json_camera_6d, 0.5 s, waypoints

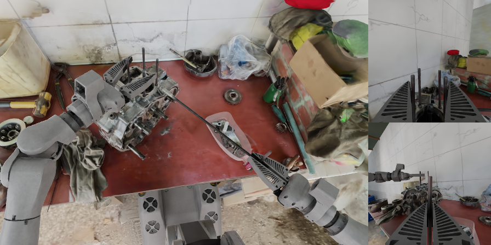R 209 108 649, -75 -61 27, 65 -57 51, 10. L -131 -164 661, 59 -64 49, 80 56 -22, 88. Camera 830, 8 -46 -88
{"right": {"position": [0.209, 0.108, 0.649], "rotation": [0.157, -0.551, -0.820, 0.646, -0.571, 0.507], "gripper": 0.010}, "left": {"position": [-0.131, -0.164, 0.661], "rotation": [0.132, -0.523, -0.842, 0.798, 0.560, -0.223], "gripper": 0.088}}

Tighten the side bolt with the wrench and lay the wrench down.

{"right": {"position": [0.206, 0.110, 0.649], "rotation": [0.306, -0.678, -0.668, 0.583, -0.422, 0.694], "gripper": 0.008}, "left": {"position": [-0.128, -0.163, 0.660], "rotation": [0.125, -0.525, -0.842, 0.793, 0.563, -0.233], "gripper": 0.048}}
